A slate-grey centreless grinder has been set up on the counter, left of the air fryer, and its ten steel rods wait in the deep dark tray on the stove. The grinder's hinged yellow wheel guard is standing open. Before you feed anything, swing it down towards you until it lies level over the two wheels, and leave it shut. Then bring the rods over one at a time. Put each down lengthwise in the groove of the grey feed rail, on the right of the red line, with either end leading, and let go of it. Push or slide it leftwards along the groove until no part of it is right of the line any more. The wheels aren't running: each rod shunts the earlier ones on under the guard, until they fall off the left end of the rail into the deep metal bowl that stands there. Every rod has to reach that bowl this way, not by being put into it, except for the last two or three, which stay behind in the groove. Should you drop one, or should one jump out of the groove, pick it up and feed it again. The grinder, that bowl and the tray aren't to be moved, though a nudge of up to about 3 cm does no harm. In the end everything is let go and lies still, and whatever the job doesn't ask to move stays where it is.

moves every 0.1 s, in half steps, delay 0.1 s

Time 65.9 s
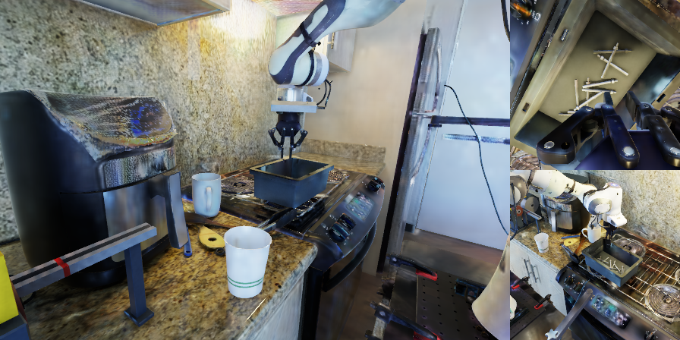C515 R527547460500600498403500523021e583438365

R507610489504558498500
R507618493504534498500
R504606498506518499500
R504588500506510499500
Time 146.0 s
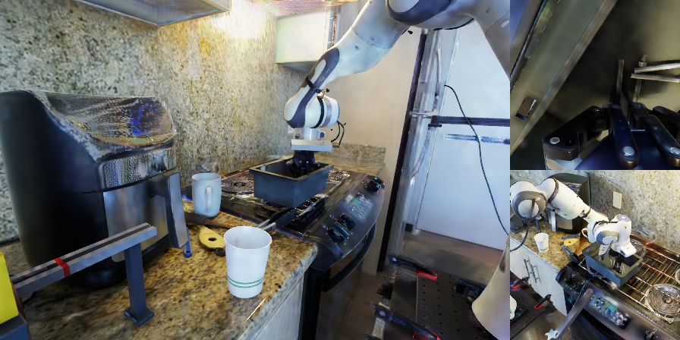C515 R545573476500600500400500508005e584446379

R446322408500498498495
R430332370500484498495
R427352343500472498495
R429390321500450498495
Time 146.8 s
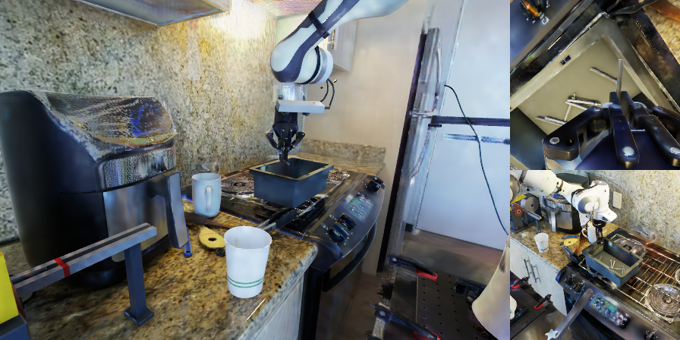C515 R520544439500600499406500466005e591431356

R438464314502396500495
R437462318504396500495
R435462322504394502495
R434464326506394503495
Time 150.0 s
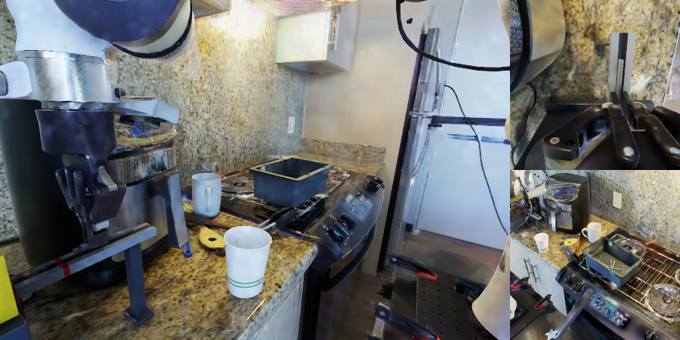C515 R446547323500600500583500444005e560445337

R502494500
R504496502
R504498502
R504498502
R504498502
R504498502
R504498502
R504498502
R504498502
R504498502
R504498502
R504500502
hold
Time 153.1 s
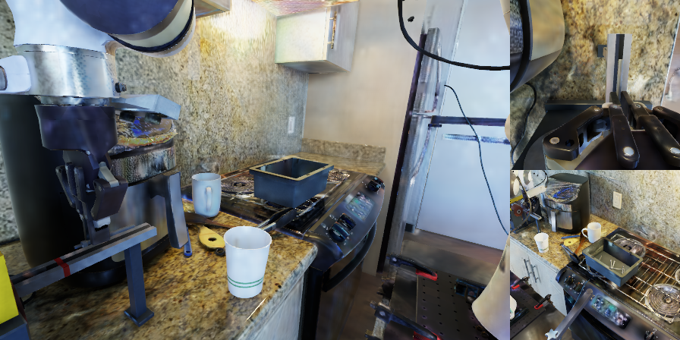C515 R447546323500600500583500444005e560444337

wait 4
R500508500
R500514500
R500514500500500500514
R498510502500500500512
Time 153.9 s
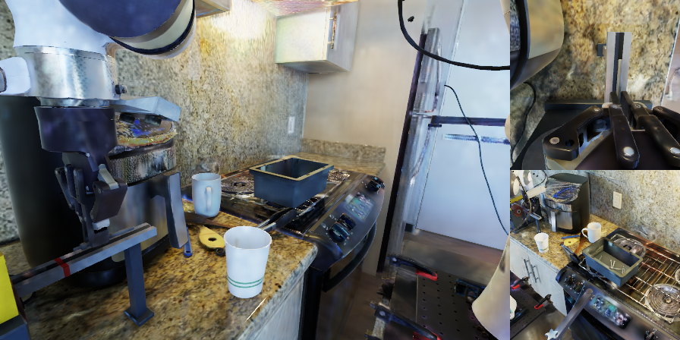C515 R447547322500600500583500444006e560444337

R498506502500500500512
R496504504
R496504504
R496504504
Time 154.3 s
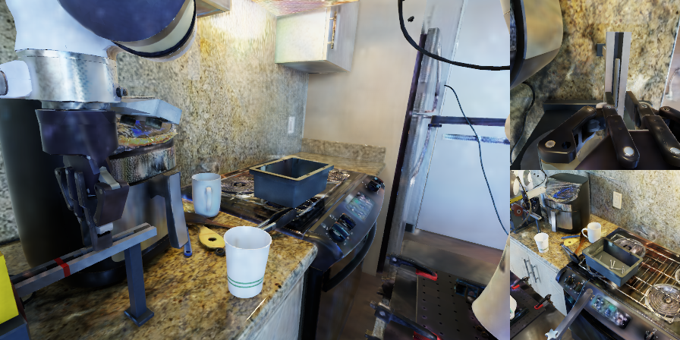C515 R447547322500600500583500444018e560444337

R496504504
R496504504
R496504504
R496504504
R496504502
R498494504500500500538
R500482504500498500538
R512476521502526498536
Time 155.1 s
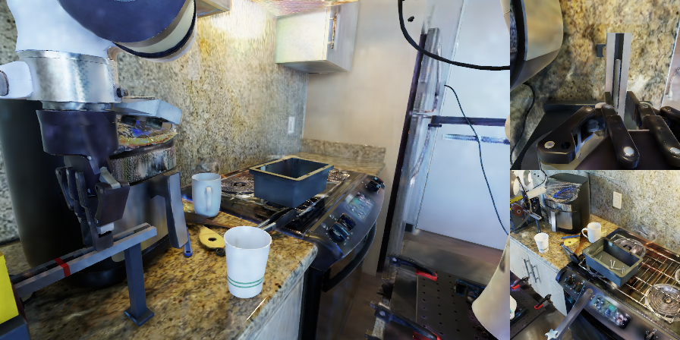C515 R447548323500600500582500443029e561444337

R524470539502552498527
R543470563504592496519
R564472577504620496510
R580478581504640496500
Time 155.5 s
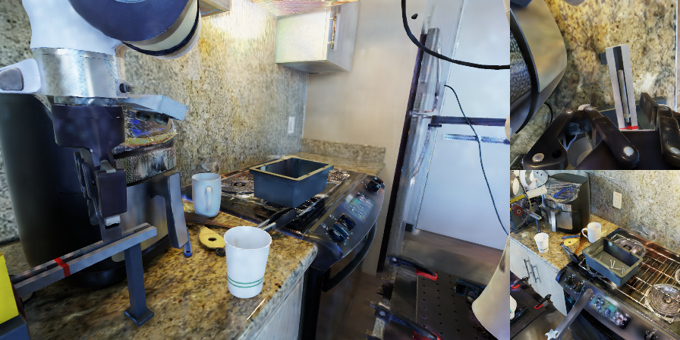C515 R448546331499600502556502417056e563442338

R588482580504650496500
R583490565506650499500
R575496554506650501500
R561500533506622503500
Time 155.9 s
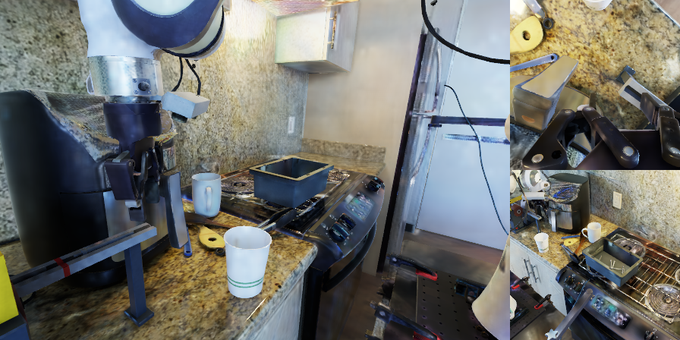C515 R457545345503600506482506402056e568438338

R546504517504596502500
R532506499502558502500
R520506486500532502500
R513506477498514500500
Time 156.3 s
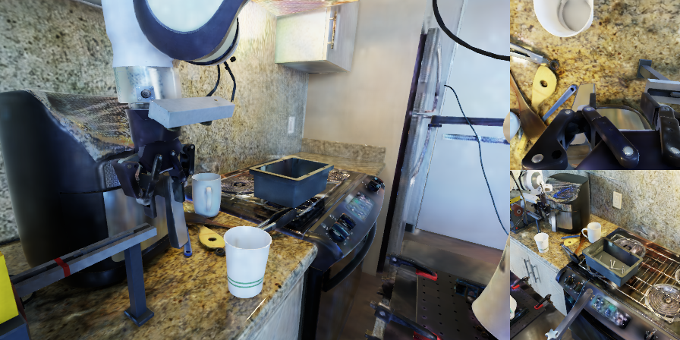C515 R461547349504600507447508416056e570437338

R507504475498506500500
R503504474
R499506474
R497508474
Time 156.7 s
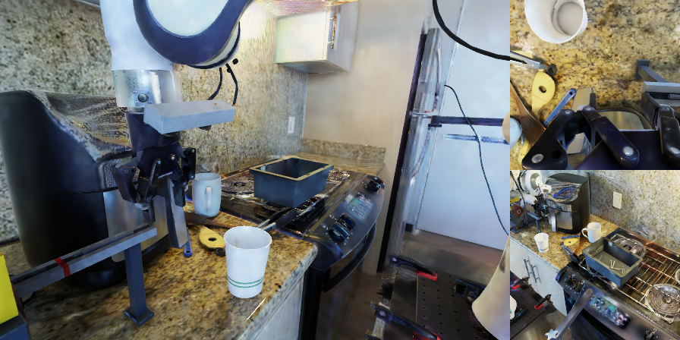C515 R461548347504600507445508417056e570437337

R495510473
R493512475
R491512475
R492508479
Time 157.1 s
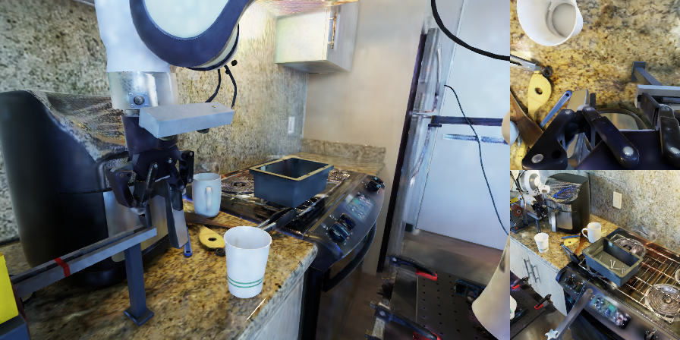C515 R460549344504600507445508417056e569437337

R492508483
R494508485
R493508487
R493508487
R493508487
R495506487
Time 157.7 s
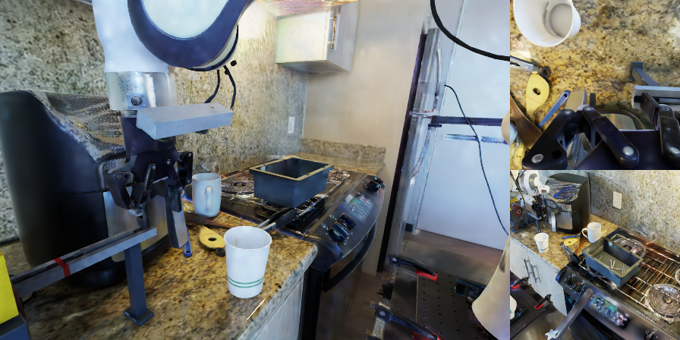C515 R460549344504600507445508417056e569437336

R495506489
R497506492
R499506494
R502506496
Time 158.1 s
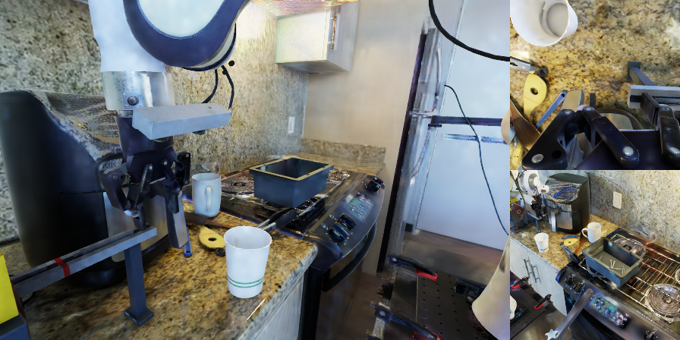C515 R459549343503600507444507417056e568438336

R502506498
R504506498
R504506498
R502510496
R499512492
R496512485
R492508479
R491510473
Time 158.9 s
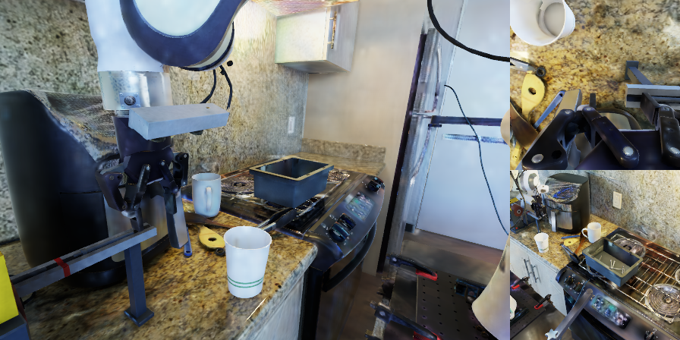C515 R458549341503600506444507417056e568438336

R491512471
R491514471
R490512467
R488506462e483514492
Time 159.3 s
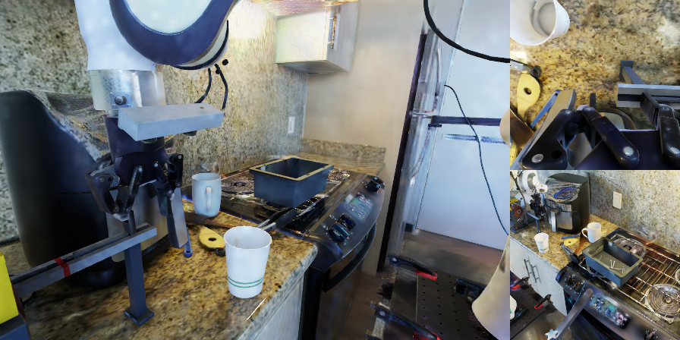C515 R457549339503600506444507417056e566439335

R484506458
R484508460
R486512462
R487510468
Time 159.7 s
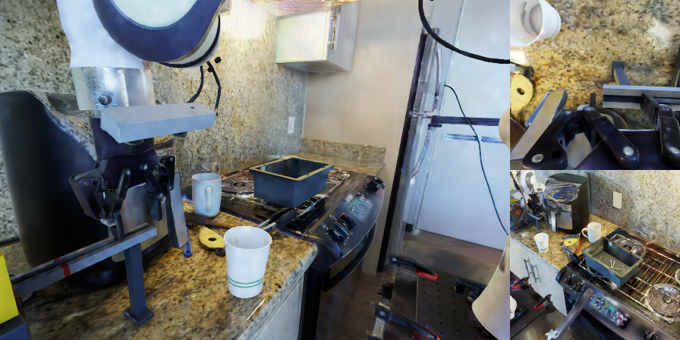C515 R454549334503600507444507417056e565440334

R487512470
R485512468
R486512466
R484512464
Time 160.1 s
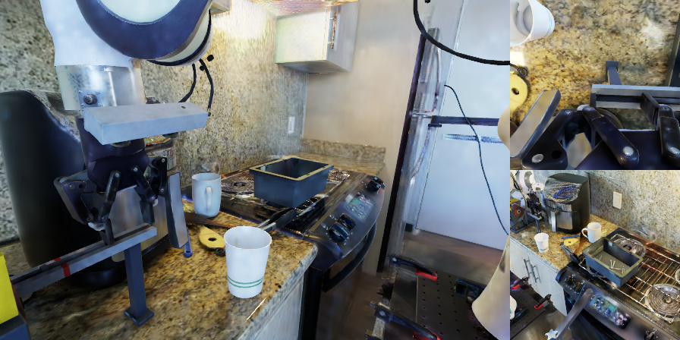C515 R452549332503600507444507417056e563442333

R484512464
R484512464
R484512464
R484506462e479518494
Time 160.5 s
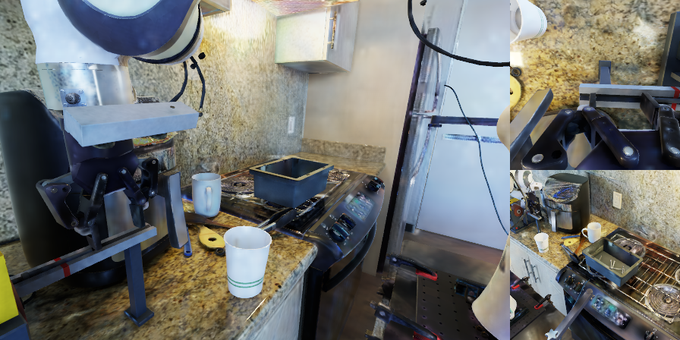C515 R450549329503600506444507417056e561443332

R482506460
R482508460
R482506464
R489508475
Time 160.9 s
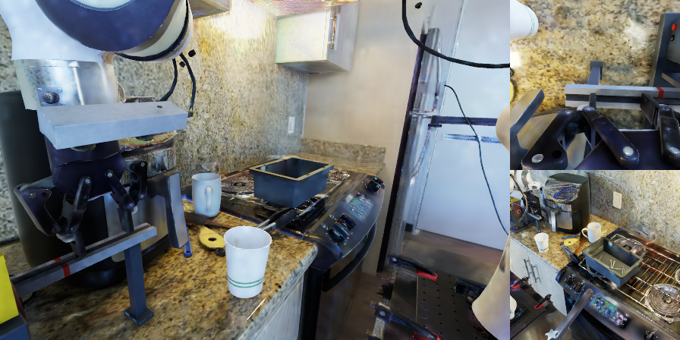C515 R447549324503600506444507417056e559445331

R490508479
R490508479
R490508479
R490504477
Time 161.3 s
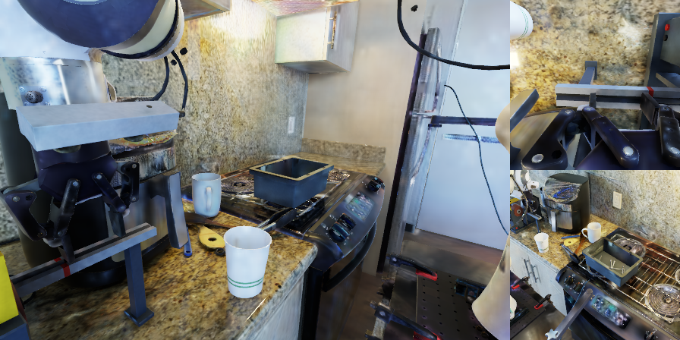C515 R446549322503600506444507417056e558446330

R490502477
R490504477
R494504483
R497506488
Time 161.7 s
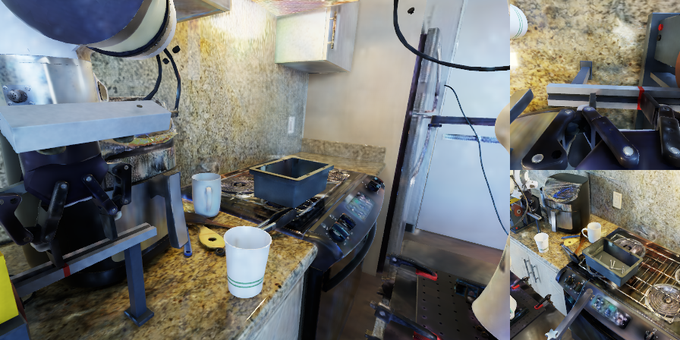C515 R444549319503600506444507417056e557447329

R501506492
R501506494
R500500500500500500500
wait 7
R502484502
R504468504
R520446522
R538424542
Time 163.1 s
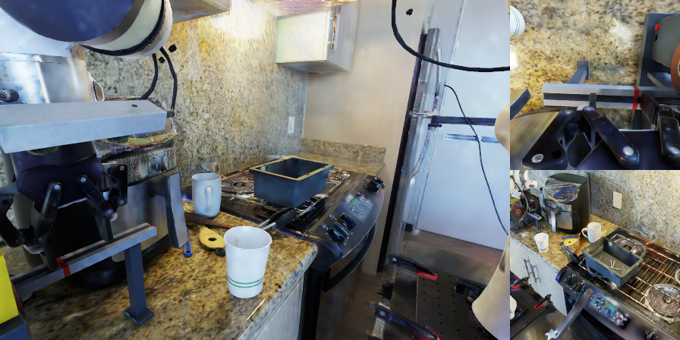C515 R444548319503600506444507417056e557447330

R576422579500496502500
R609426608500492502500
R645438632498486504500
R664448643497484506500
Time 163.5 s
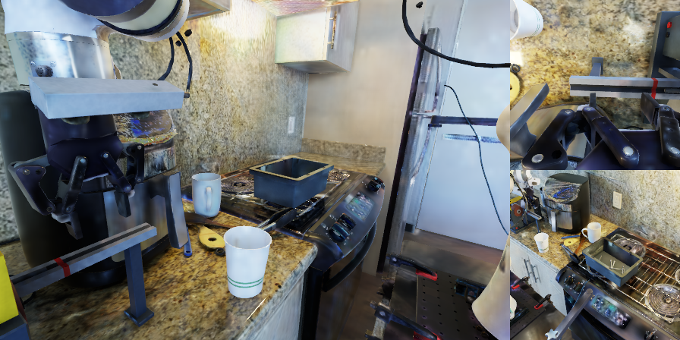C515 R451541331504600506445507417056e564441333

R671458647497482508500
R671464647499482510500
R665470649499480512468
R657472648499480512468
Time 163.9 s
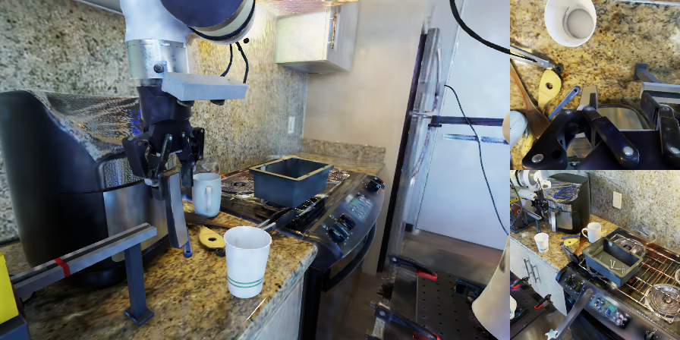C515 R470538354502600506450506414054e580431337

R647476651499478512470
R638478652498478514479
R628482655498478514488
R620484654500478514500
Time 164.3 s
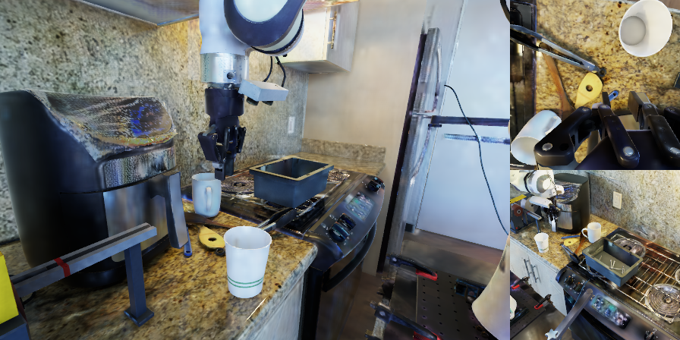C515 R487538379498600505457503410023e593426339

R614486655500476514500
R608488653500476514500
R604488652500476514500
R602486654500476514500
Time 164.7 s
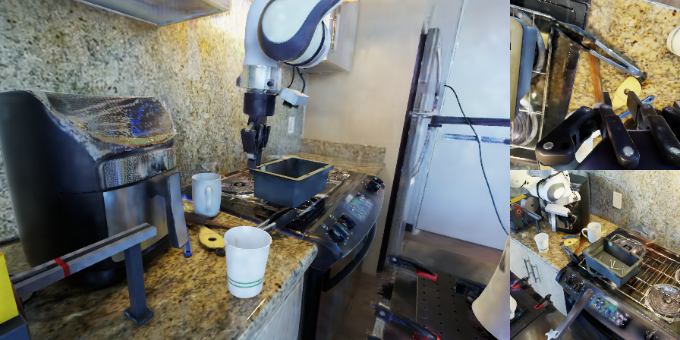C515 R502538404494600504465501406023e599425342

R600486654502476514500
R596488655502476514500
R584490648503478512500
R573492645503478510500
